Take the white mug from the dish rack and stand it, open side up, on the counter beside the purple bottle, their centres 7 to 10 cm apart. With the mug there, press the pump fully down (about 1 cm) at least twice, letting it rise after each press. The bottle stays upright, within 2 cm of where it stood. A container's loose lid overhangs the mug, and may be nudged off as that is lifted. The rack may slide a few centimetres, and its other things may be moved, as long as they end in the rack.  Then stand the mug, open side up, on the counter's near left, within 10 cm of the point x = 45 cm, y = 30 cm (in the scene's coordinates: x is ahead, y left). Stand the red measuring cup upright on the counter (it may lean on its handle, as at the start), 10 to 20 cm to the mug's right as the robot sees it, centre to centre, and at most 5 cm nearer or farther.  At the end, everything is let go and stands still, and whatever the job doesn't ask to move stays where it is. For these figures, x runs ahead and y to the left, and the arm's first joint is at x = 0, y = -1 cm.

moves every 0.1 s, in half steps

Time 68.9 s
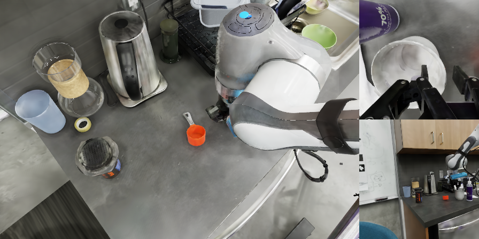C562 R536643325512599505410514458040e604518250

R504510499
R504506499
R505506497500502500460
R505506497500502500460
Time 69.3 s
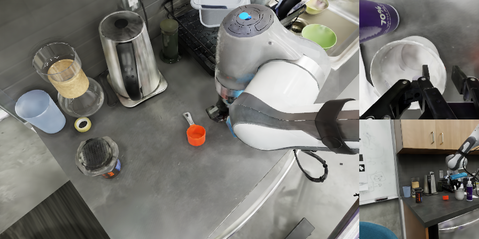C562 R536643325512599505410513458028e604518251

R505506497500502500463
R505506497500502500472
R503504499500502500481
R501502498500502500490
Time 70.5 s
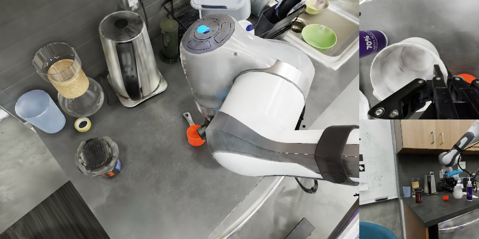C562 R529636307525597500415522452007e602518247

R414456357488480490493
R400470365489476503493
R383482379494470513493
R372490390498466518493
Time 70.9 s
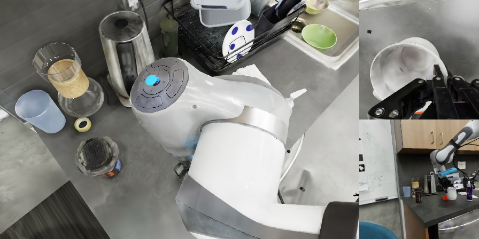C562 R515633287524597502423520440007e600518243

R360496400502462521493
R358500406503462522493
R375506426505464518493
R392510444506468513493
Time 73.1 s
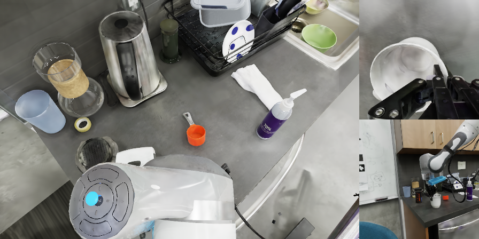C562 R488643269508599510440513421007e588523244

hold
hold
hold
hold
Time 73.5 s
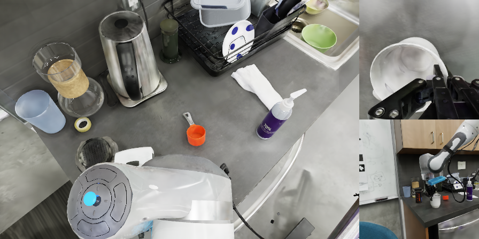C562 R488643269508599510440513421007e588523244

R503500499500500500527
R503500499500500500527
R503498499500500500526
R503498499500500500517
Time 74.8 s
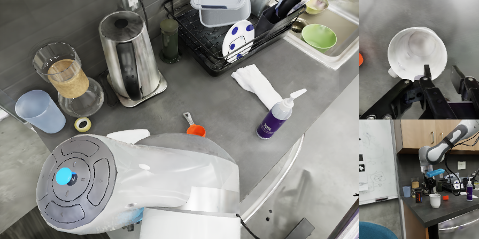C562 R487629272506599511434512425035e592520242

R571502594492536506540
R587522620492544506540
R594530633493550510537
R593526635492552512528
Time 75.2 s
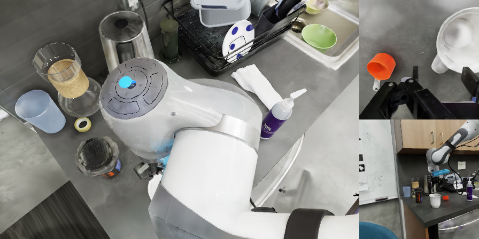C562 R498632293507600506420509440066e595520246

R593518635491554514519
R582514617491550514511
R572514603493546515500
R548524566494536513500
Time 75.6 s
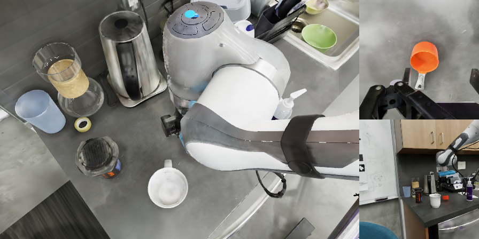C562 R510635314503600502408504461081e597520250

R529536534494528511500
R510532507496518507500
R502524494496512505500
R499512491498508506500
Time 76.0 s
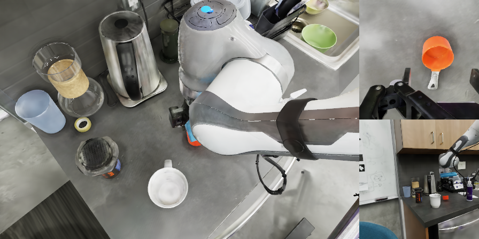C562 R513639318502600501405502468081e597521252

R499504491498506506500
R499500489498506506500
R499500489498506506500
R501500490
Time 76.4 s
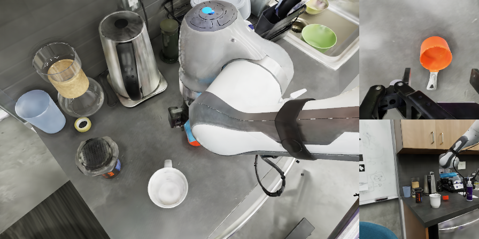C562 R512640318500600500405500469081e597521253

R502498492
R504496493
R506494496
R505494497
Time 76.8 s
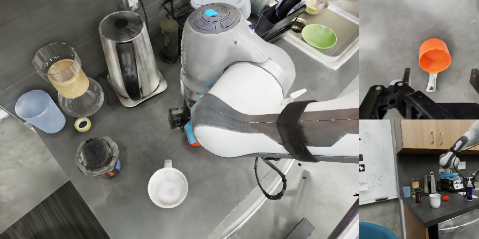C562 R512640317499600500404499471081e598520252

R503494499
hold
hold
hold
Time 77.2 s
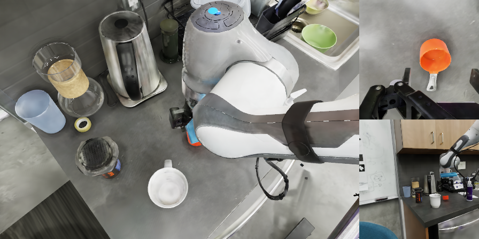C562 R513639317499600500404499471081e598520252

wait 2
R499530502500502500500
R497556503500506500500
R497580503500506500500
R494594504
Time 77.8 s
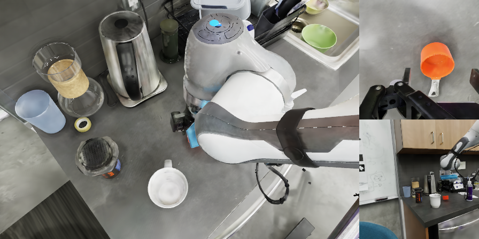C562 R513645316498600500404499473081e597521253

R494586506
R493572508
R493546510
R494524511
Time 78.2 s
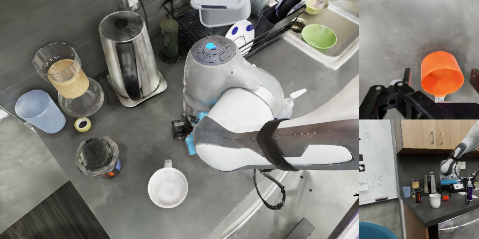C562 R513655316498600499404498473081e593524256

R494512511501500498460
R494506511501500498460
R494506511501500498460
R494506511501500498460
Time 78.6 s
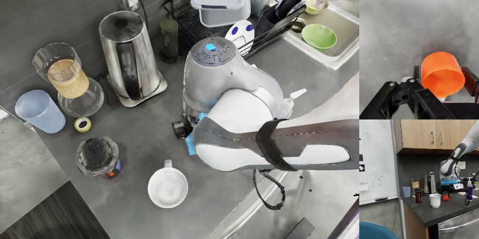C562 R513655316498600499404498473057e593524257

R494508511501500498460
R495508509501500498460
R498490506501500498460
R501472503501502498460
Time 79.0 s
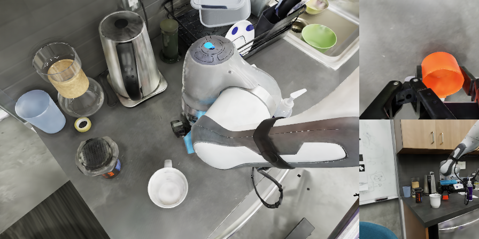C562 R512655317498600500404498474053e592524257

R510466482501506498490
R520462462501510496490
R537462430499518496490
R553464401499522496490
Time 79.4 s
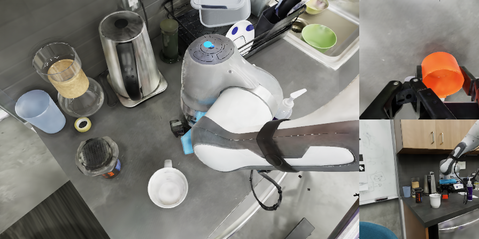C562 R512653314498600500402498481053e594523255

R562466392501522498490
R566466393501522498490
R556480417502516501490
R544496441502512501490
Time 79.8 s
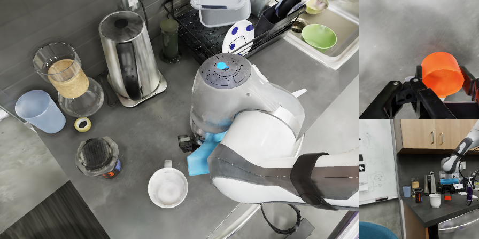C562 R518651302500600499400500491053e599519248

R531510464501506503490
R522518478
R516516484
R510516488
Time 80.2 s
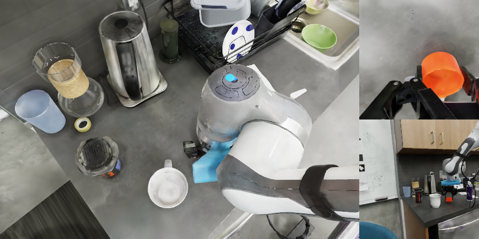C562 R521653299500600499400500493053e600518247

R507514490
R505514491
R505510491
R505508491
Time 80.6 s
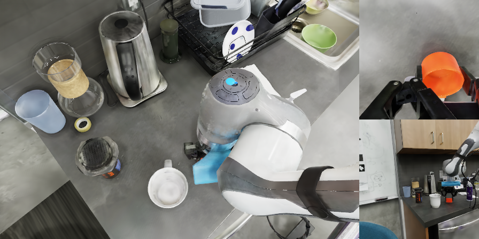C562 R521655299500600499400500493053e600519248

R507506492
R507506492
R507506492
R507506492
R507506492
R507506492
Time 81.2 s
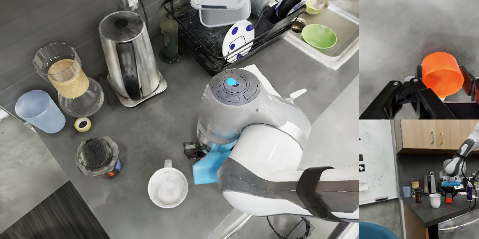C562 R520655299499600500400499493053e600519248

R507506490
R507506490
R507504490
R509504490
R507504490
R509504490
R507504490
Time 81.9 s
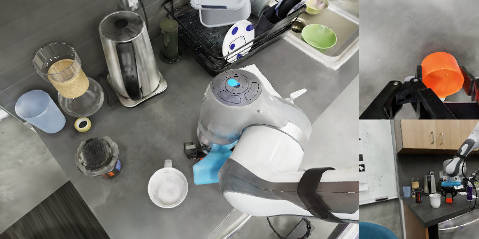C562 R520655299499600500400499493053e600519248

R507504490
R507504490501500498525
R507504490501500498525
R509504490501500498525
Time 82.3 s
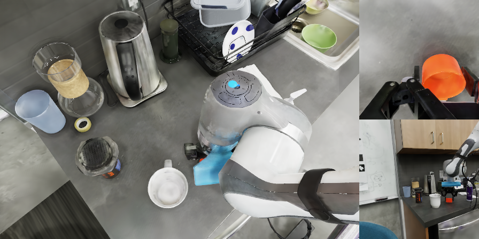C562 R521656298499600500400499493064e600519248

R504500495500500500519
R497492501502500501510
R494488504
R494488504
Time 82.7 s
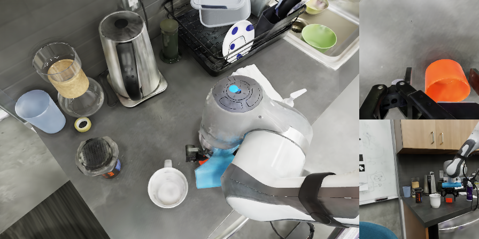C562 R522657298500600500400500493078e600519248

R497486503
R497464503
R497444501
R504410501
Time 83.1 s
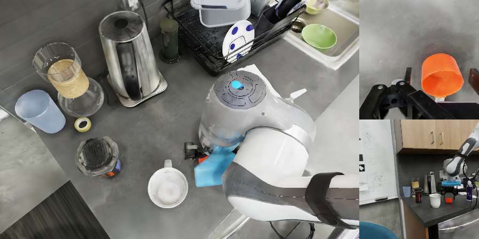C562 R521652299498600501400498493078e602518246

R509384497
R524382497497500497510
R537392495496500499510
R550398495496500499508
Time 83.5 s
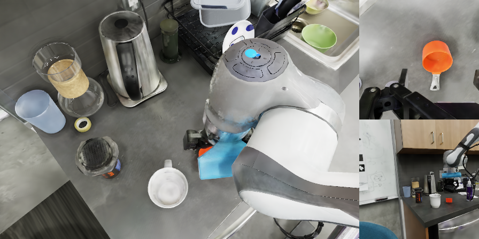C562 R522636299499600503400499494089e611515239

R558402497494498498500
R553412498494498498500
R545420498494496500500
R529448495494496500500
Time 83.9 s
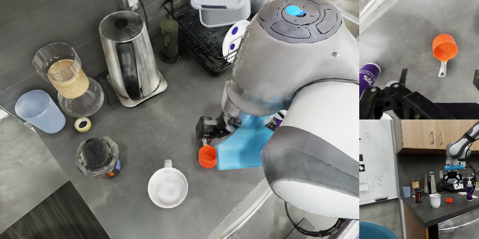C562 R529622300499600504400499495088e620514233

R519474493492496499500
R510492495492496499500
R508502496492494499500
R506504496492494499500
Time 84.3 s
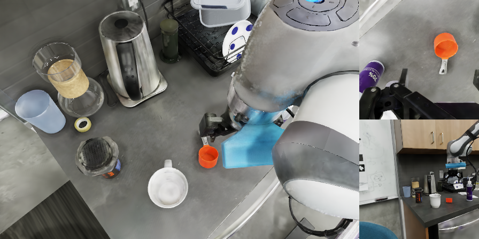C562 R530620299499600504400499495088e622514231

R506504496492496499500
R505504497492496499500
R502502501494498498500
hold
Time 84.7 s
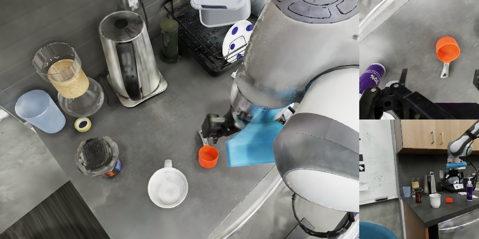C562 R531620299499600500400499493088e622514231

R496500501
R493500502
R493502502
R496502501
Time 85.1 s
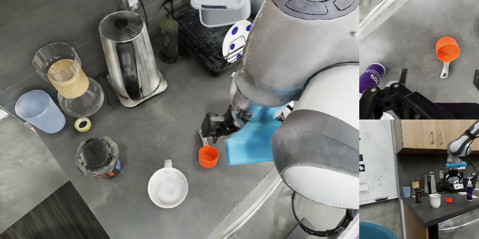C562 R531620299499600500400499493088e622514232

hold
hold
hold
hold
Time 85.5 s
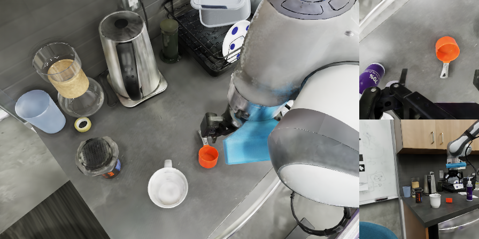C562 R530620299500600500400500493088e621514232

hold
hold
hold
hold
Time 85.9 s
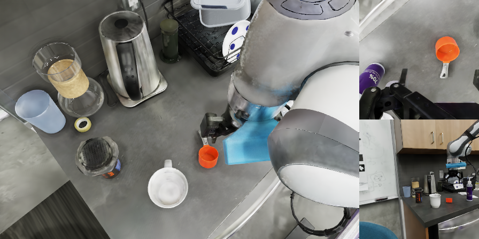C562 R530620299500600500400500493088e621514232

hold
hold
hold
hold
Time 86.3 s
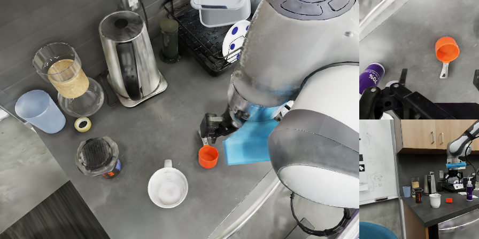C562 R530620299500600500400500493088e621514232

hold
hold
hold
hold
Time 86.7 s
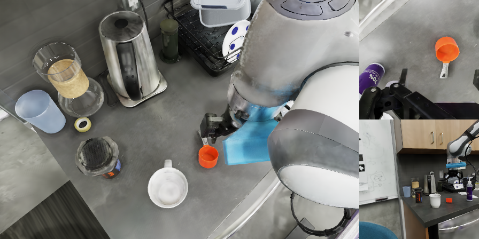C562 R530620299500600500400500493088e621514232

done
